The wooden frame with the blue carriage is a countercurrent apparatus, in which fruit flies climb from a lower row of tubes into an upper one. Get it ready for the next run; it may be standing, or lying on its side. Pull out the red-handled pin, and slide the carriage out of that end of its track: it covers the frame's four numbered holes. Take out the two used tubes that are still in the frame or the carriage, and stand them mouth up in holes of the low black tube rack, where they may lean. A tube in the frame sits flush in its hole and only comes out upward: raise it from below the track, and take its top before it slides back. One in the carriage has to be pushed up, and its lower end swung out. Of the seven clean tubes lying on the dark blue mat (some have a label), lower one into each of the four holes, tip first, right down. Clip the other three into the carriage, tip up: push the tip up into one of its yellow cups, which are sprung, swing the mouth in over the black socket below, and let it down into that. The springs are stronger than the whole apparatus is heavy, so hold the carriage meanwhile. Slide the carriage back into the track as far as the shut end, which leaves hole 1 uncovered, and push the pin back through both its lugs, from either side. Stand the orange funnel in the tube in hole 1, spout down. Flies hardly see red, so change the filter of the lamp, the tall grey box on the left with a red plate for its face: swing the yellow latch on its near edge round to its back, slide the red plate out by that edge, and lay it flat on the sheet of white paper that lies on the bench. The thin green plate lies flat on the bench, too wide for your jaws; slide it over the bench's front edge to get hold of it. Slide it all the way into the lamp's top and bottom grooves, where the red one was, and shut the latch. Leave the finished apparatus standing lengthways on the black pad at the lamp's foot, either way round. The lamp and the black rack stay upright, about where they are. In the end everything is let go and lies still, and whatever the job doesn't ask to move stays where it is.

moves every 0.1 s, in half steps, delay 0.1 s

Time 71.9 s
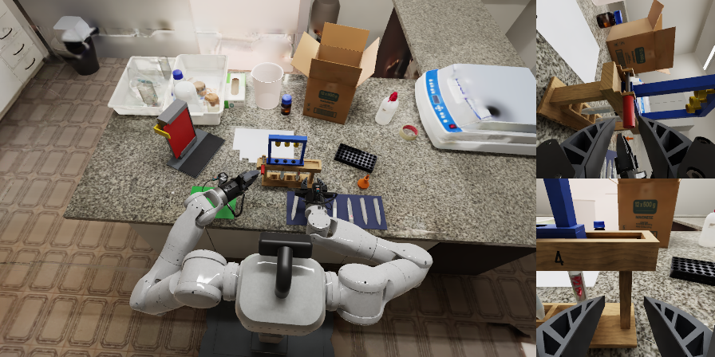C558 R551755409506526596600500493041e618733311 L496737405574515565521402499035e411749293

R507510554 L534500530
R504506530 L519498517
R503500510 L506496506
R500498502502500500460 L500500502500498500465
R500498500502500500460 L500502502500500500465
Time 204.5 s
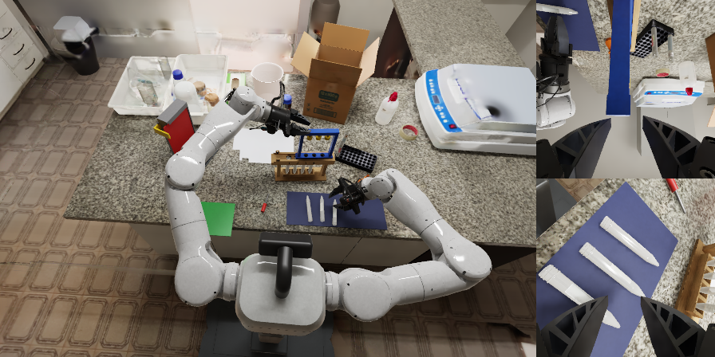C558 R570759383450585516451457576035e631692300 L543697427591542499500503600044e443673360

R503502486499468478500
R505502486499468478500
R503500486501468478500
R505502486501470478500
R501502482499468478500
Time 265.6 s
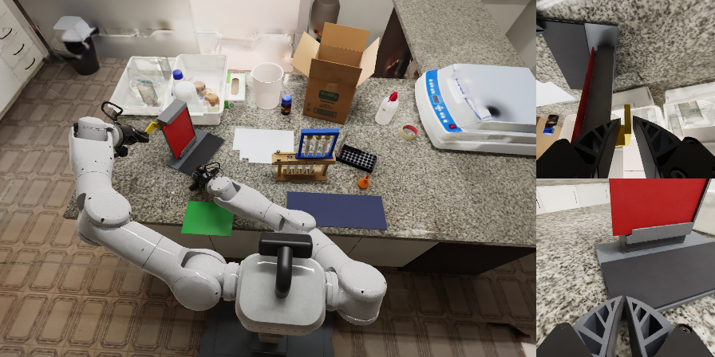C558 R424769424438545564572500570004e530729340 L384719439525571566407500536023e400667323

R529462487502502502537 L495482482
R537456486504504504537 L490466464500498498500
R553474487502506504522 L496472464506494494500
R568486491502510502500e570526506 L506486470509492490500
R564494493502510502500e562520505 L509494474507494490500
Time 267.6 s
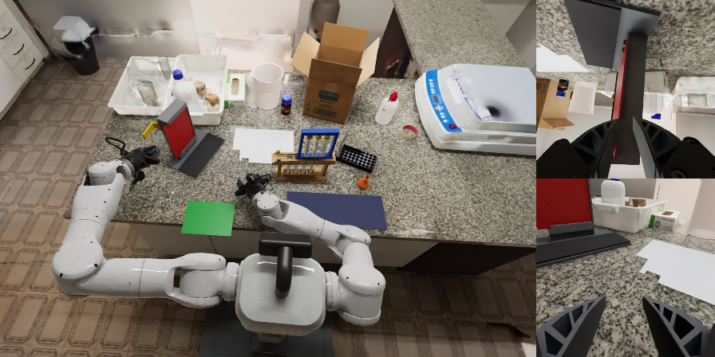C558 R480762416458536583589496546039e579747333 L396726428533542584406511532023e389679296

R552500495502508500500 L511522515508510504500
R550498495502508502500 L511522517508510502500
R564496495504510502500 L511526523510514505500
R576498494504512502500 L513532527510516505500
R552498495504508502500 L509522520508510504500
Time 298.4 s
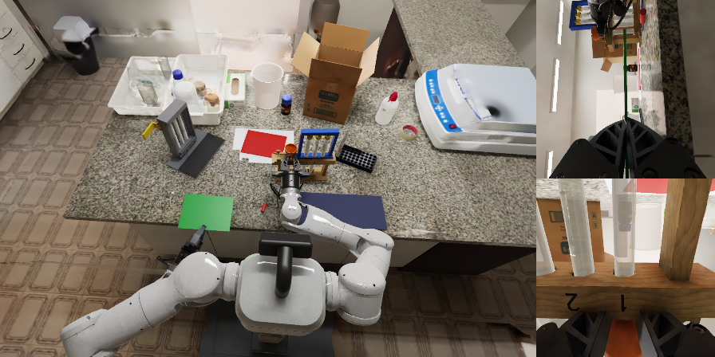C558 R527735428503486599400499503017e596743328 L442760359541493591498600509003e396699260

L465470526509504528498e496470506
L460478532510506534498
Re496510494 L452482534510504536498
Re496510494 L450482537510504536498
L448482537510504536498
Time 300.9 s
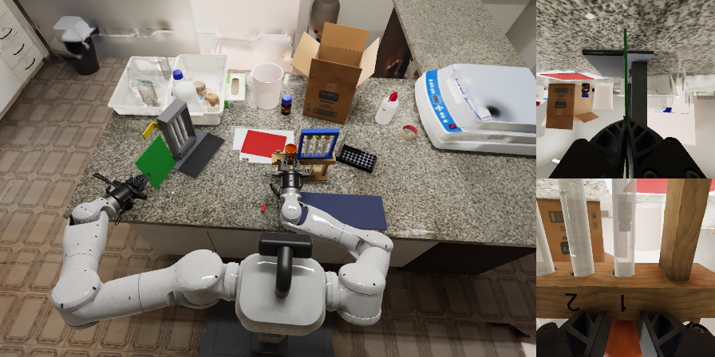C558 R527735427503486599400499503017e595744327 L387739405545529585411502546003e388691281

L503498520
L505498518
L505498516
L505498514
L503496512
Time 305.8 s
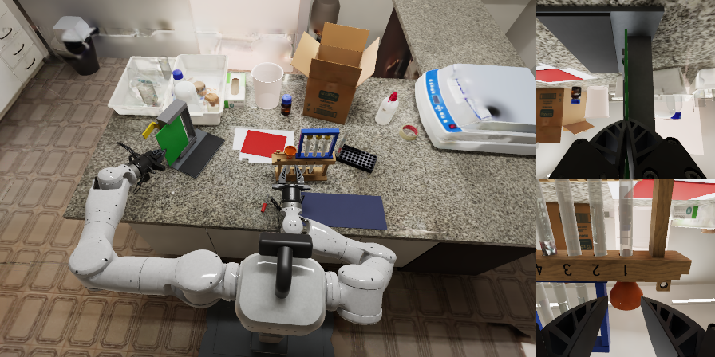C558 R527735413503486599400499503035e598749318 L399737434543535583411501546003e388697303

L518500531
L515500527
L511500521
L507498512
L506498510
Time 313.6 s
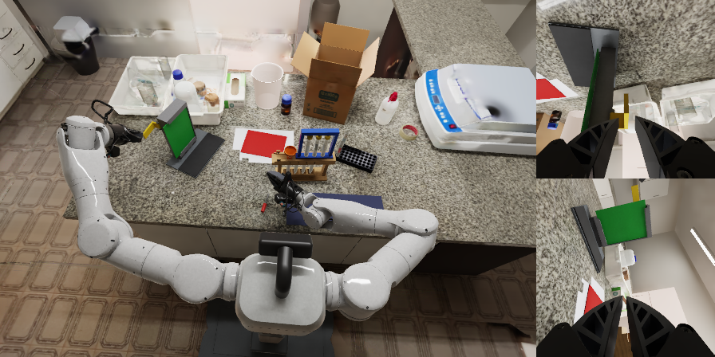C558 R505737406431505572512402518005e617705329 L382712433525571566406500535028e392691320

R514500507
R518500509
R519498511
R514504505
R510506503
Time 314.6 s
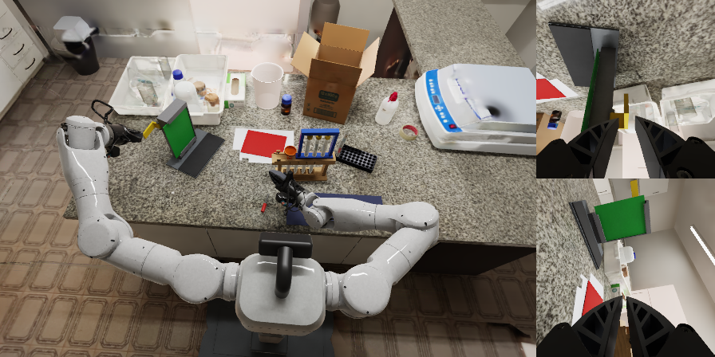C558 R507737407432505573511402517005e615698331 L382712433525571566406500535028e392690320

hold
Le500480496
Le501462490
L494488498e503452488
L498474502e505442490
L498466506508500500500e511430487
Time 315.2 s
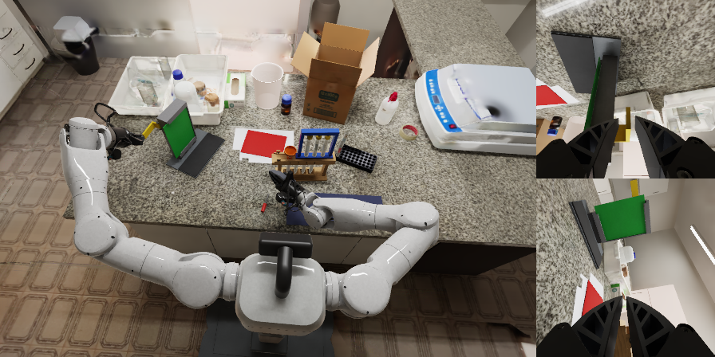C558 R507737407432505573511402517005e615698331 L382717432525574563407501536028e393685318

L498460508510498497500e517416489
L497452510512498495500e528398491
L488450507514496495500e538384494
L478448505514492497500e548374498
L466444502514490497500e544388494
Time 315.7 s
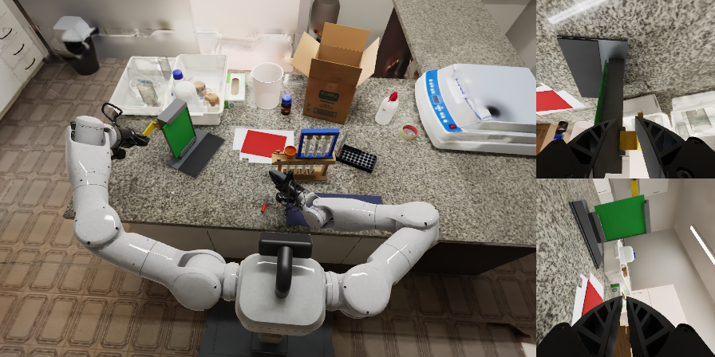C558 R507737407432505573511402517005e615698331 L386719433528575560408502540028e395677319

L464440500516488497500e538404490
L452436496516486499500e529420485
L446432497516484499500e521438481
L450434499516484499500
L460438504516486499500
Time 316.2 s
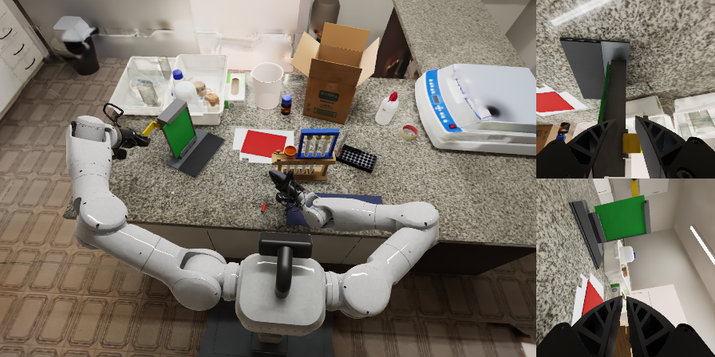C558 R507737407432505573511402517005e615698331 L386719433528576559408502540028e399667321

L472442505518490495500
L474446505516490495500
L472446505516490495500
L472448505516490495500
L480458501512492495500
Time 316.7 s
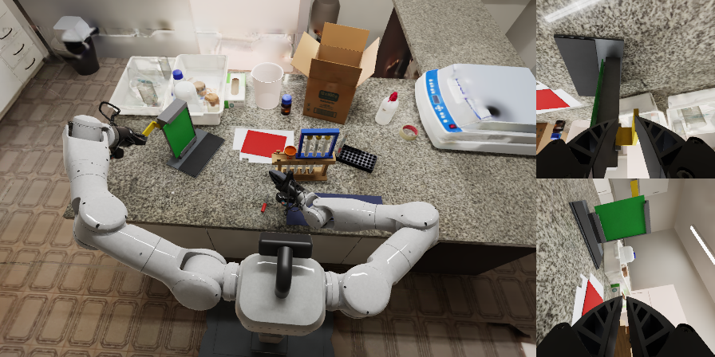C558 R507737407432505573511402517005e615698331 L384716433526574562407501538028e400665320

L486470501508496498500
L492482500
L496492500
L498496500
hold
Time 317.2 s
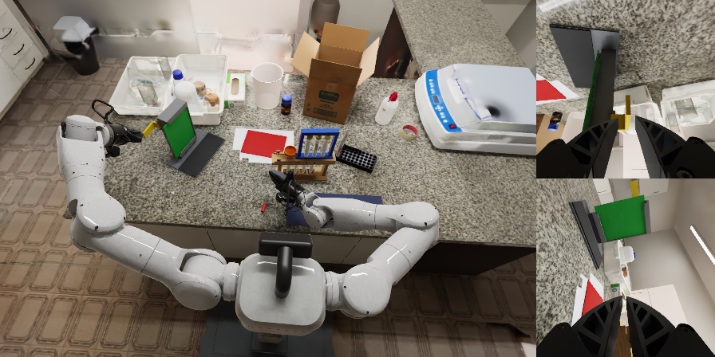C558 R507737407432505573511402517005e615698332 L382712433525571565407500536028e400664318

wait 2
R472508505488504509500
R442518509477506515500
R448512503483502511500
R450510507483504511500
R442518511475508515500
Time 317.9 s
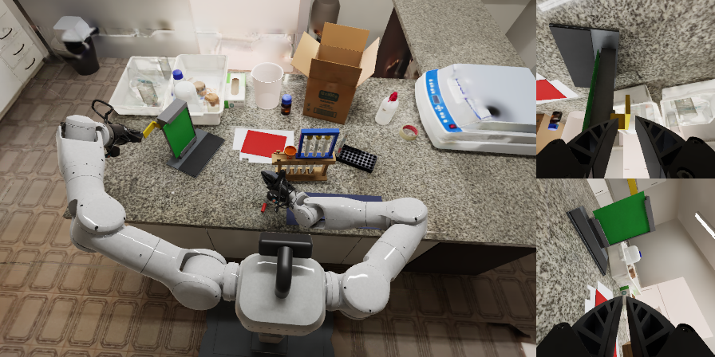C558 R499740409434509575520407529005e609702337 L382712433525571566407500536028e400664318

R448510503483504513500
R450512507483504513500
R441518513475508515500
R450510507483504511500
R450510505483504513500
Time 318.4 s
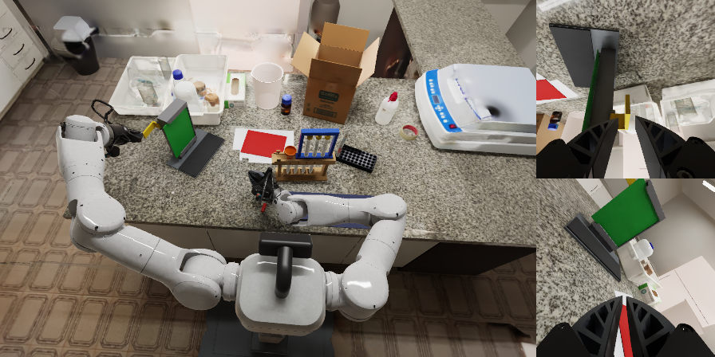C558 R485744411437516576533417546005e598709344 L382712433525571566407500536028e400664318

R442520511475508515500
R450512505483504513500
R452510508483504513500
R442520511475508515500
R450512505483504511500
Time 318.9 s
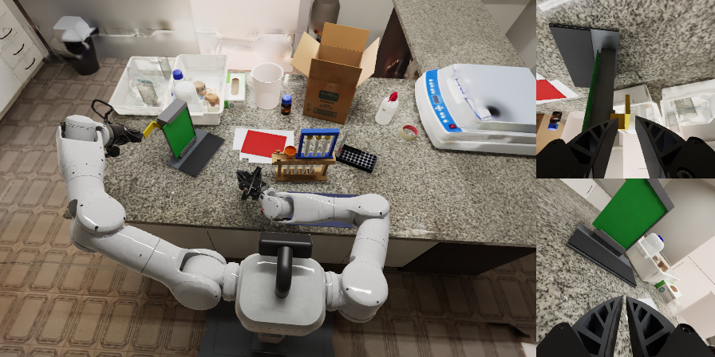C558 R472749413438523575545432558005e587716348 L382712433525571566407500536028e400664318

R450512507483504513500
R443518513475508515500
R450512505481504513500
R450512507481506513500
R442520511475508515500
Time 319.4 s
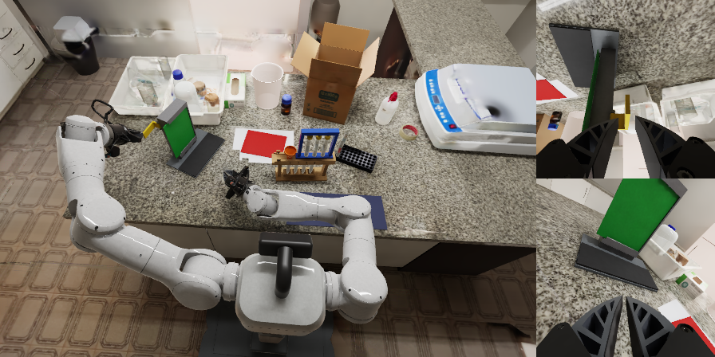C558 R459752415439530574556450566005e574722350 L382712433525571566407500536028e400664318

R450512505483504511500
R452514506481504513500
R440520511475508517500
R452514506481506513500
R450514505481504511500
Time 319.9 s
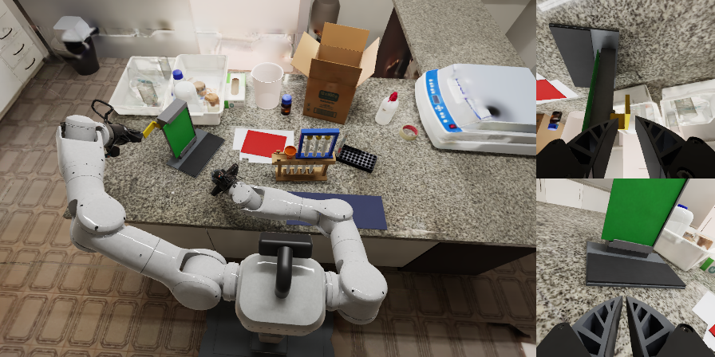C558 R446757417439536571565471571005e560727349 L382712433525571566407500536028e400664318

R440518511475506515500
R450512505481504513500
R454514508483506511500 L505516516500502500500
R447522513479506513500 L510532532500504500500
R460514504486504509500 L509530522
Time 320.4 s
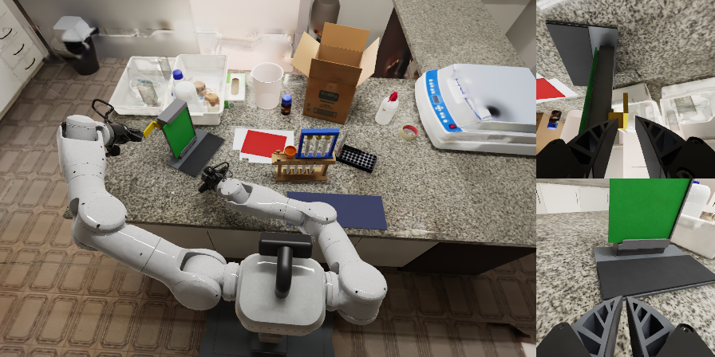C558 R433761420438542566570492571005e546728347 L382713436526570566407500536028e400665320

R473516511492502504500 L509530518
R469520520492502504500 L511526523
R477516515494502504500 L509522516
R483512513 L504512506
R487516515 L504502502
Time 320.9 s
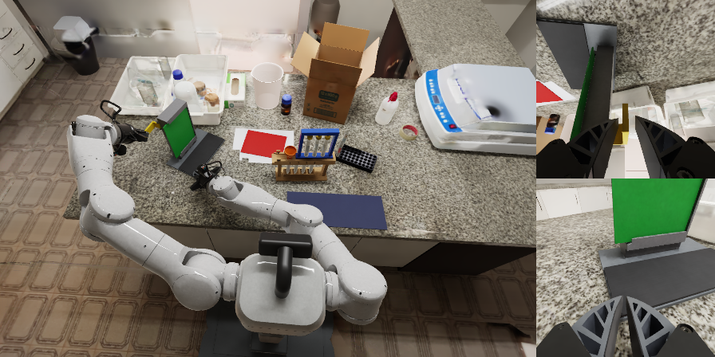C558 R425765423437543564571500570005e534726344 L383719440526571565407500537028e402667326

R487516513 L504500502
R490508508
R496508504 L504500502500502500472
R496512502 L502500500500502500472
R498510500 L502502500500500500487
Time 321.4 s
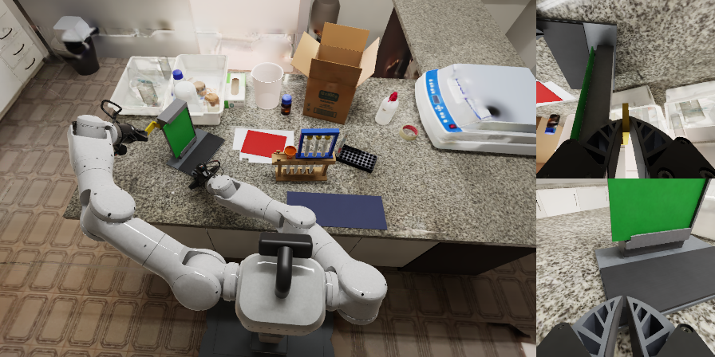C558 R423767426437543565572500570005e529725342 L384719441526571565407500537014e402667326

R498512498 L500502500500500500495
R500512500 L500502500500500500495
R500510498 L500502500500500500495
R500510498
R500516498
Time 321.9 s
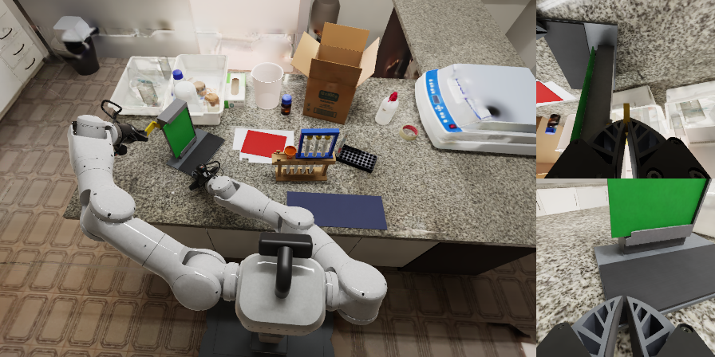C558 R423769426437543565572500570005e527725341 L384719440527571565407500538006e402667326

R500516498
R502514496
R504514496
R504514496
R504514496
R504514496
R504514496
R504514496
R504514496
R504518496
R504520496
R504524496 L502502498500496500495
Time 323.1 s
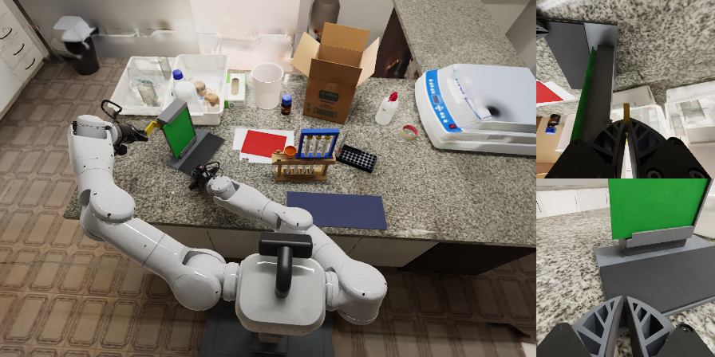C558 R422769426437542565572500570005e526724340 L384719440527571565407500538006e402667326

R506526496 L502502496498490500495
R506526494496500494500 L504504494500490500495
R506526494496500494500 L504504494500490500495
R506526496496500494500 L506504494500486500495
R506526496496500496500 L506504492500484500495
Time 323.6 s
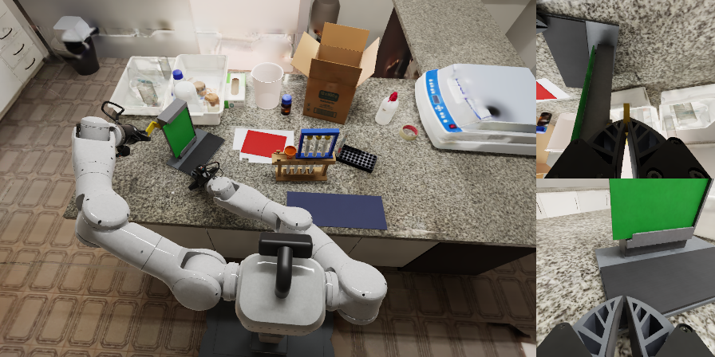C558 R422769426436541565572500570004e526724340 L385719440520571567404500529006e400666321

R506526496496500496500 L508504492500484500495
R508526496496500494500 L510504492500482498495
R508526496494500494500 L510504492500480498495
R508526496494500494500 L512504491500480500495
R508526496496500494500 L512504491500480500495
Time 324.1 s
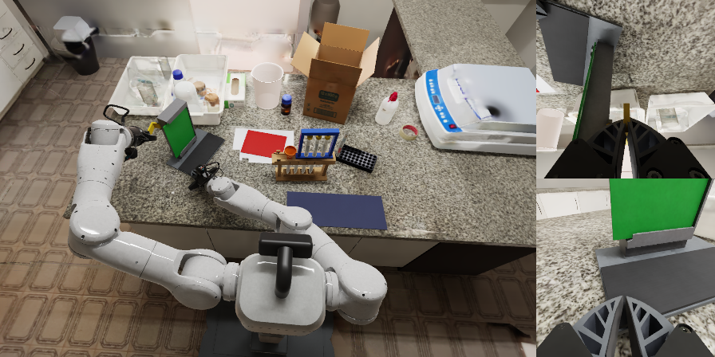C558 R422769426436541565572500570004e526724340 L387719438508571570401500511006e397666314

R508526496496500494500 L512504491500480500495
R508526496496500496500 L512504493498480498495
R508526496494500496500 L512506493498480498495e504488496
R508526496494500496500 L512506493500480500495
R508526496496500494500 L512506493500480502495
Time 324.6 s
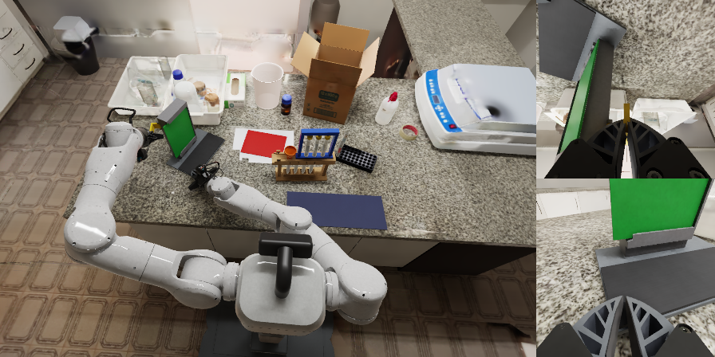C558 R422769426436541565572500570004e526724341 L389719437494571570400501491006e396665311

R508526496496500494500 L512506495498480500495
R508526496496500494500 L512506495498480500495
R508526496494500496500 L512506495498480500495
R508526496494500496500 L514506497498480500495
R508526496496500494500 L514506497498480500495
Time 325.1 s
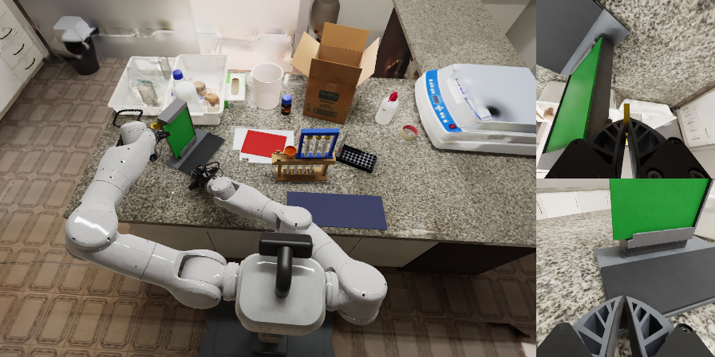C558 R422769426436541565571500570004e526723341 L392719436481571568404501472006e399662312

R508526494496500494500 L514506497498480502495
R508526496496500494500 L514506497498480502495
R508526496496500496500 L514506499498480500495
R508526496494500496500 L514506499498480500495
R508526496494500496500 L514506501498480500495
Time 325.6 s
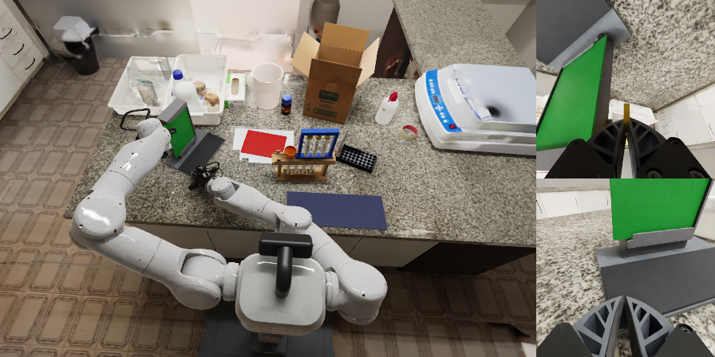C558 R421769426436541565571500570004e526723341 L395719436467571563412501453006e403658317

R508526496496500494500 L514506501498480500495
R508526496496500494500 L512506501498480500495
R508526496496500494500 L512506501498480500495
R508526496496500496500 L514506503498480500495
R508526496496500496500 L512506503498480502495
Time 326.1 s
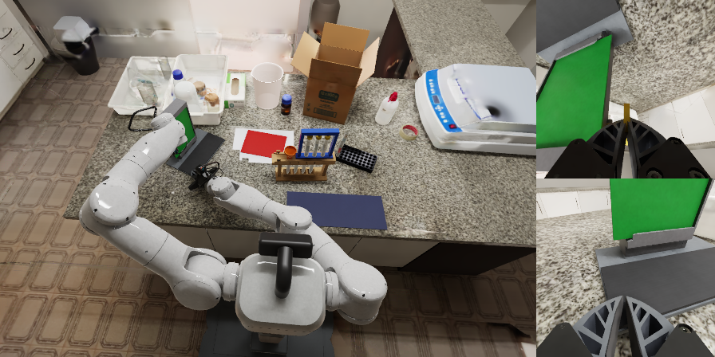C558 R421769426436541565571500570004e526723341 L397719436456571555423501436006e410654324

R508526494494500496500 L512506503498480502495
R508526494494500496500 L512506505498480500495
R508526496496500496500 L512506505498480500495
R508526496496500494500 L512506505498480500495
R508526494496500494500 L512506505500480500495
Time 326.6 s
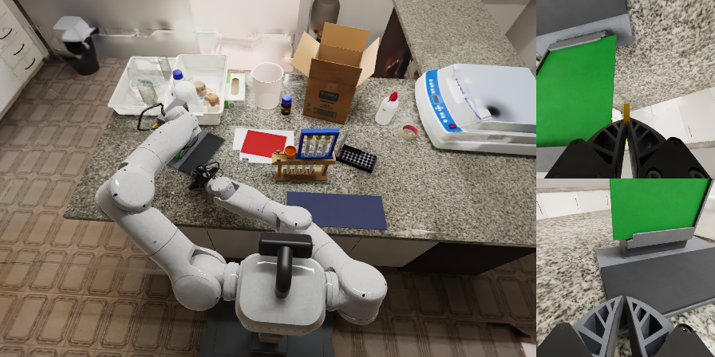C558 R421769426436541565571500570004e526723341 L400719437446571545437500423006e418652333

R508526496494500496500 L512506507500480500495
R508526496494500496500 L512506507498480500495
R508526496494500494500 L508506506498488500495
R508526494496500494500 L508506506500488500495
R508526496496500494500 L508504508500482500495
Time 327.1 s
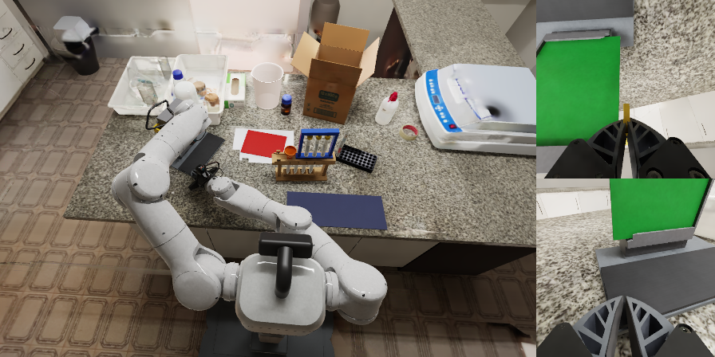C558 R421769426436541565571500570004e526723341 L402719438439571535450500413006e425653340

R508526496496500496500 L508506506498488500495
R508526496496500496500 L506506504e518496509
R508526496496500496500 L504504504e512494501
R508526496494500496500 L504504504
R508526496494500496500 L504504504
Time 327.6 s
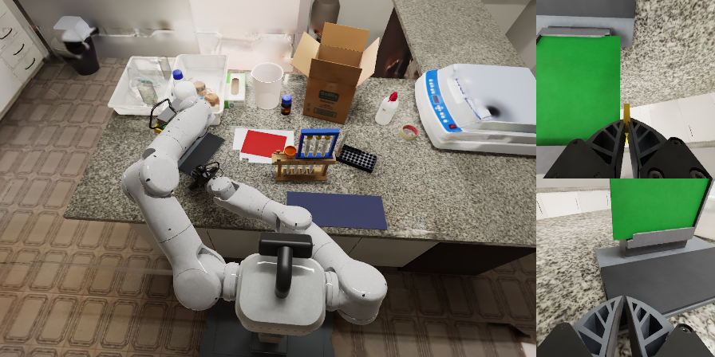C558 R421769426436541565571500570004e526723341 L402719438437571530457499410007e429653343

R508526496496500494500 L506504504
R508526496496500494500 L506504504
R508526496496500496500 L504504504
R508526496494502496500 L504504504
R508526496496500496500 L504504506
R508526496 L504502506
R508516496 L504502506502502500518
R510506496 L504502506502502500518
R512494493 L504502504502502500513
R512482493
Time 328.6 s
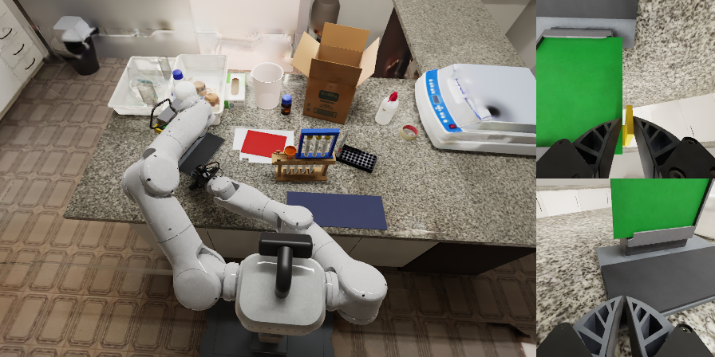C558 R422769426437542565571500570004e528723342 L403719439437571531456500410023e430653343

R515462487 L520480491e515480489
R521452479500496498500 L539458484500504500500e521466479
R529462477503488490531 L551450487502514498521
R535476478505482482531 L551460485502520496521
R541488478507478476517 L558472489504528492511
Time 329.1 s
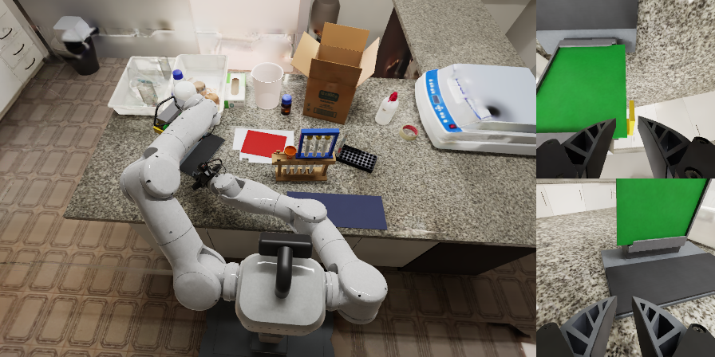C558 R427762422436545562569497573017e538722347 L410714436439572533452500412034e432648340

R541492476507476474500 L562478493504536492500
R543496476507476472500 L560480491503538490500
R543494476509476472500 L560480491503538490500
R543494478509476472500 L560478491503538490500
R543496476507476472500 L562480491503538490500
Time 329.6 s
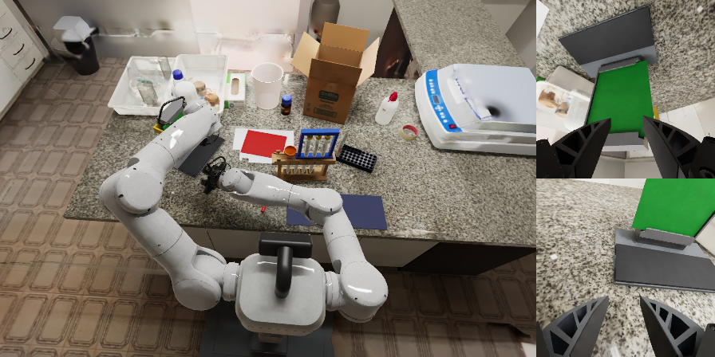C558 R438760415437559551546476585034e551713353 L427709434460575552425506434045e424644328

R543496478507476472500 L562480491503538490500
R543496478509476472500 L562482491503538490500
R545496478509476472500 L562480491503538490500
R545496476507474472500 L562480491503538488500
R545496478507476472500 L562480491503536488500
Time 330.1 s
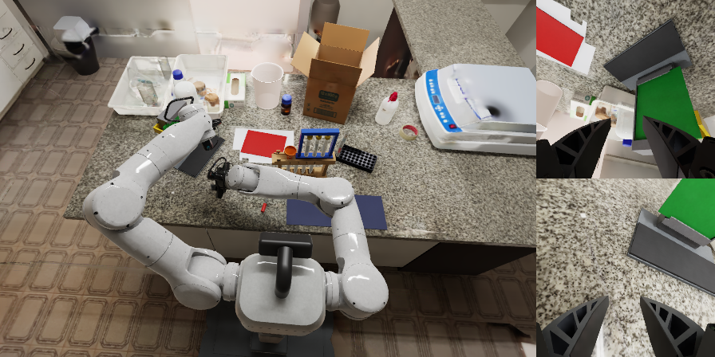C558 R449759408443572541517462591034e558699355 L443705432488577563407514465045e416645320

R545496480508476470500 L560482491503536490500e483508483
R545498476506476470500e502426492 L562484493504538492500e485508489
R545496478507476472500e501428490 L558486491504538492500
R545496478509476472500 L564486493505538490500
R543498476509476472500 L564488493506536492500
